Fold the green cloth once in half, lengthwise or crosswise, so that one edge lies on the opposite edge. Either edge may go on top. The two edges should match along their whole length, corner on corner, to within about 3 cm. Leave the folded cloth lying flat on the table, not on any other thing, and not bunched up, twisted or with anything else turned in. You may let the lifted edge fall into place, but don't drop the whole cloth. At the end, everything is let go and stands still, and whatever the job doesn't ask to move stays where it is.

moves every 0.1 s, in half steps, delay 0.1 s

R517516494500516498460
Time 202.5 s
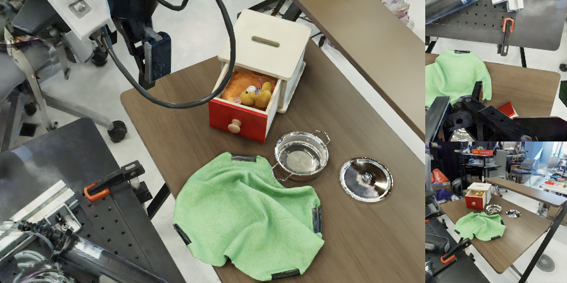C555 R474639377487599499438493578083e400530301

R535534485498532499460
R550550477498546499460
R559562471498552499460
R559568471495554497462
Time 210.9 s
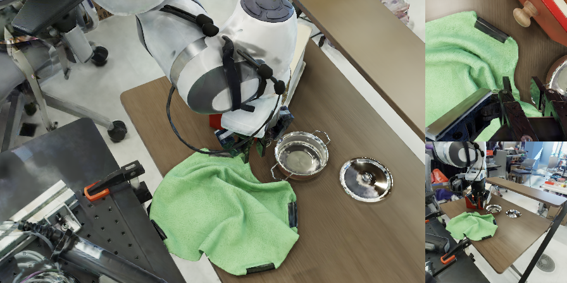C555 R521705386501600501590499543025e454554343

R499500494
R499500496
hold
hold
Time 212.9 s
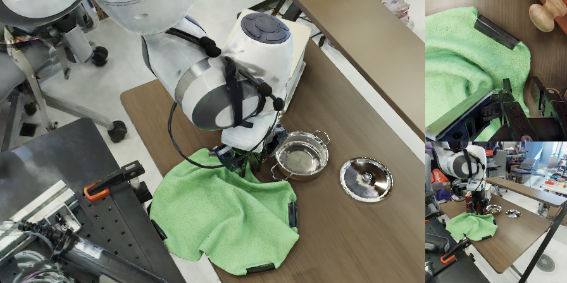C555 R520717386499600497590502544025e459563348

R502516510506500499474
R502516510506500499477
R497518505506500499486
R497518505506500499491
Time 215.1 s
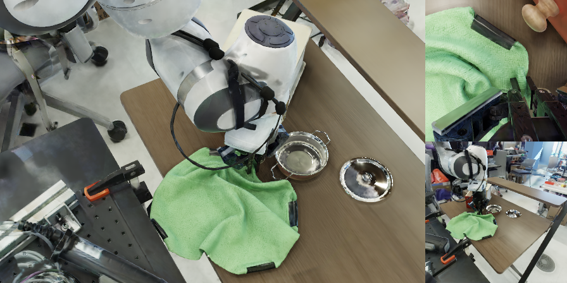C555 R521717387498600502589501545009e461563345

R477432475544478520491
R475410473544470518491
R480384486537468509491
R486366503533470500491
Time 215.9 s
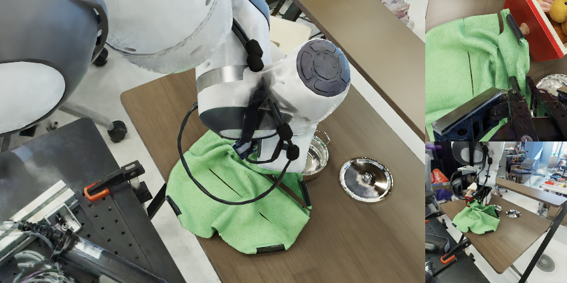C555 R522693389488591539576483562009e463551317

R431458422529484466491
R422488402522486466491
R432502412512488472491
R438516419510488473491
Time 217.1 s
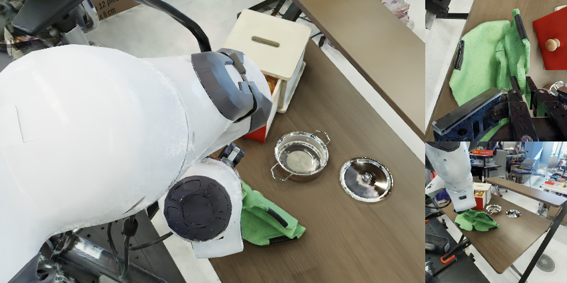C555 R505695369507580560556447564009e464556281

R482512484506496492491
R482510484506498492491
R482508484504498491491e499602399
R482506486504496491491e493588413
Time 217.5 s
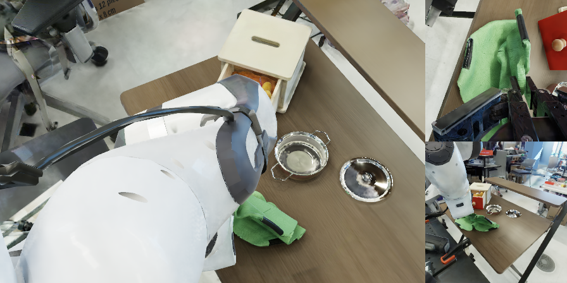C555 R503698367509578562554444563009e467569267

R485502491502496493491
R488496493
R494492491
R495490489497498495491
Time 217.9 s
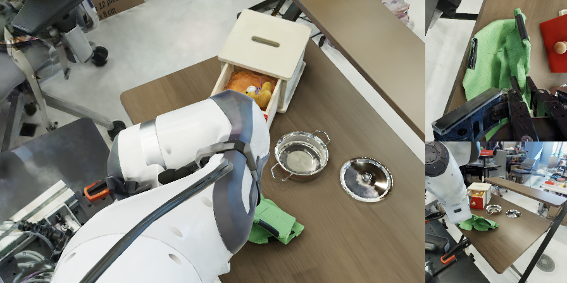C555 R502700367510576565553441561009e468579259

R497490486495498495491
R496492484495498495491
R495492487497498495491
R493496487
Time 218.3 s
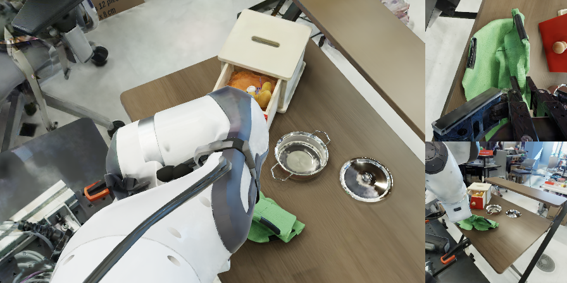C555 R502699367511576564552441562009e467580258

R494498493e493492498
R497500497e498492500
hold
hold
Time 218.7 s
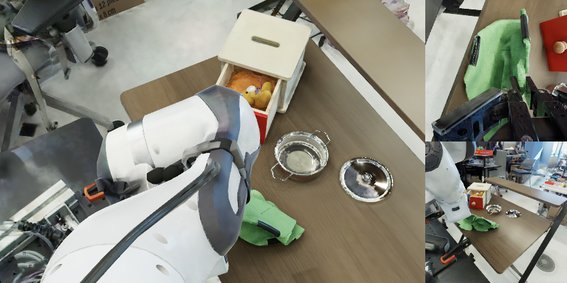C555 R501698365512576563550440563009e466580256

hold
hold
hold
hold
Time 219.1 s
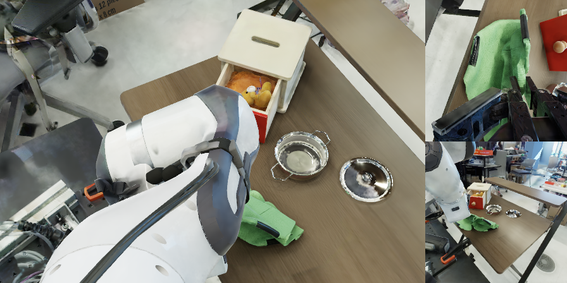C555 R501698365512576564551440562009e466580256

hold
hold
hold
hold
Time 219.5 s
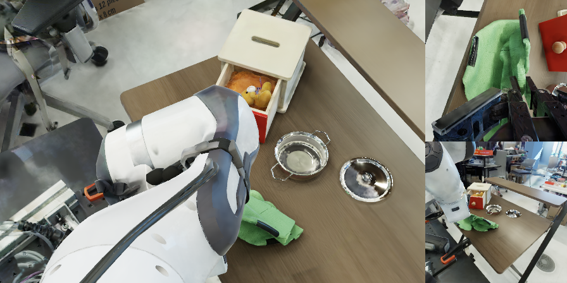C555 R501698366512576564551440562009e466580256

hold
hold
hold
hold
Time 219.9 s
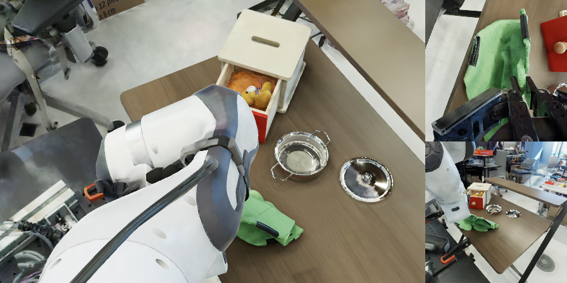C555 R501698365511577563551441562009e466579257

hold
hold
hold
R500500502500500502514e501494506
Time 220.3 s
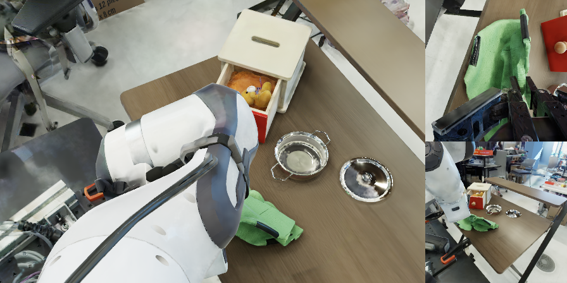C555 R501698365511577563551441563009e466578258

R500500502500500500512e501494506
R502500500500500500512
R500500500500500500505
hold
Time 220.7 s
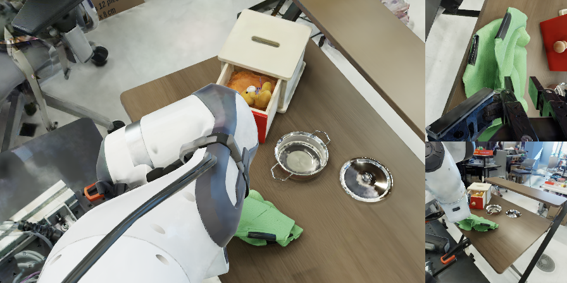C555 R502698366511576564551441562021e466578258

hold
hold
R496500499
hold
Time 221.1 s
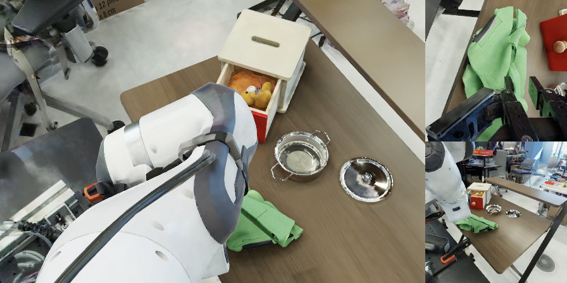C555 R502698366511576563551441562021e466578258

hold
hold
R496474476484502504500
R493462465475502506500
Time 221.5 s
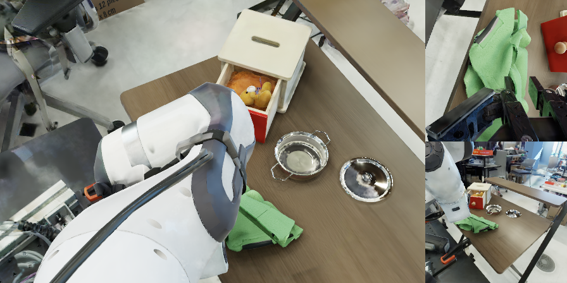C555 R501698365511577564551441562021e465573261

R495448454467504506500e412264710
R499408455452506506540e315210825
R518372442432506501540e211222900
R548384420431504488540e219268853
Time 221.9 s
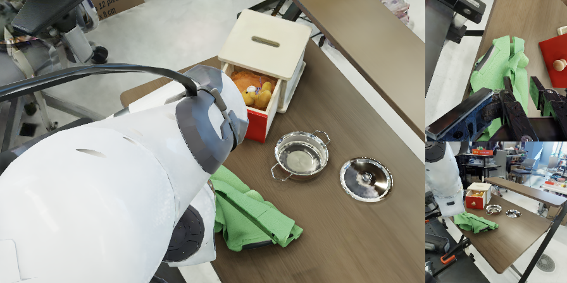C555 R491694371498577563560450562031e460556278

R573390405434504477540e231314800
R591388409443504469540e249354742
R600384421454502464535e276392682
R600386440467500461527
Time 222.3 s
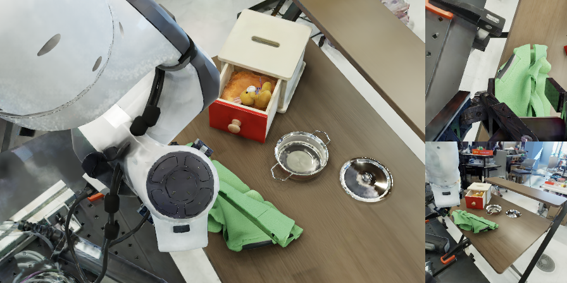C555 R491692365494588547562466571065e445539304

R577360454464502470518
R531356467456504490510
R499400478463504499500e281514664
R489438480473504501500e337524640
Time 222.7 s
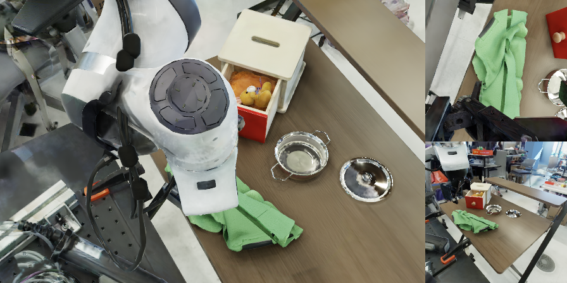C555 R502674362504594535559469575083e422532319

R489476480483502498500e396528613
R497500480491502498500
R503506489
R507508502
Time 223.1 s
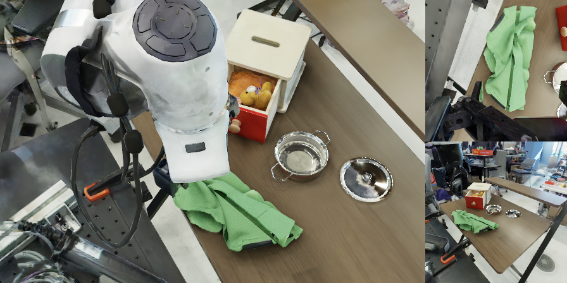C555 R499668358505597523560478577083e402534333

R507508511508500500500
R508508515509498502500
R508506516508496500500
R508502516506496500500
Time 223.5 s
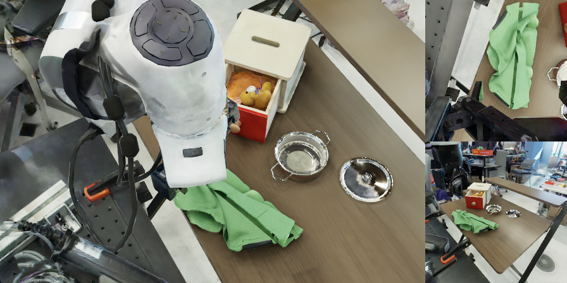C555 R499669357506597523561479576083e402535335

R508498515506496500500
R507498511
R504498507
hold
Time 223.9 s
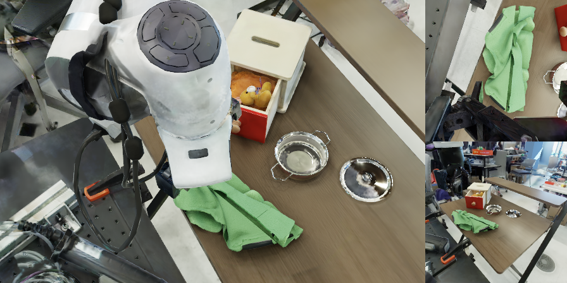C555 R500669359505597526560477577083e404535334

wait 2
R501500496
R501500496
R501500496
R501500496
R499500496
R499500496
R499500496
R499500496
R497500497
R497500497
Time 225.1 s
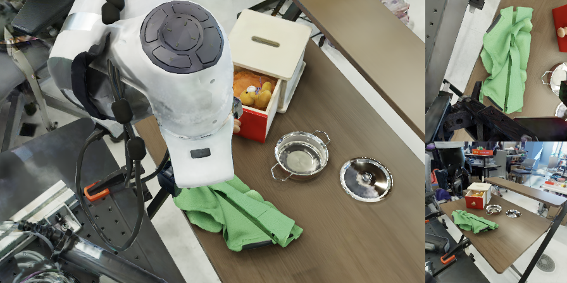C555 R500669359505596526560476577083e405534334

R497500497
R497500497
R497500497
hold
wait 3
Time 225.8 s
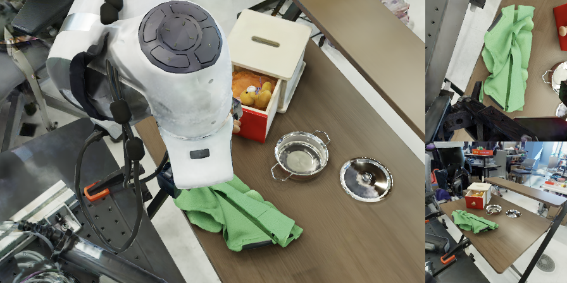C555 R500669359505597526560476577083e404535334

hold
hold
hold
hold
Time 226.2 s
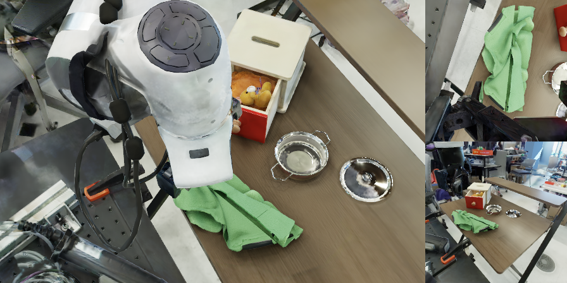C555 R500669359505597525559477577083e404535334

done
